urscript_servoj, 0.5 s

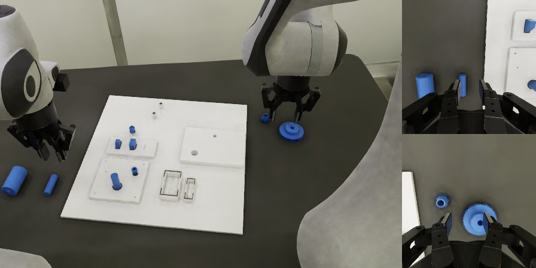R joints 5 15 -10 -142 6 156 -40, 469 -303 48, -1 0 -100, -27 -96 1, 47. L joints -7 -1 6 -156 2 155 -34, 399 241 88, 0 2 -100, -25 -97 -1, 29. Camera -151 5 702, 67 -10 -74, -15 -99 0
servoj([0.0859, 0.2534, -0.1771, -2.4853, 0.0994, 2.7292, -0.6937]) # right
rq_move(115) # right
servoj([-0.1275, -0.0226, 0.1085, -2.7292, 0.0398, 2.7042, -0.5923]) # left
rq_move(169) # left

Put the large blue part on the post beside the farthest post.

servoj([0.0448, 0.2674, -0.1704, -2.5332, 0.1389, 2.8058, -0.7803]) # right
servoj([-0.0989, 0.0092, 0.1404, -2.8006, -0.0009, 2.8133, -0.4846]) # left
